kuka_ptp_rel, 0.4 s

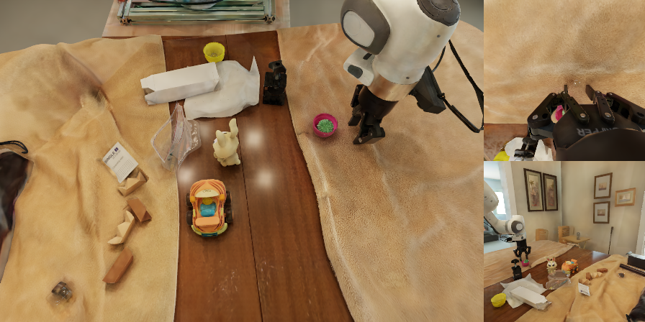R joints 44 42 -7 -94 3 134 123, 540 417 31, 1 -4 -100, 100 8 0, 49. Camera 950 151 685, -45 -1 -89, 0 100 -1

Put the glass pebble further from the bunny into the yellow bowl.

PTP_REL {A1 -0.17, A2 0.01, A3 0.23, A4 0.14, A5 -0.11, A6 -0.12, A7 0.28}
GRIP(48.8)
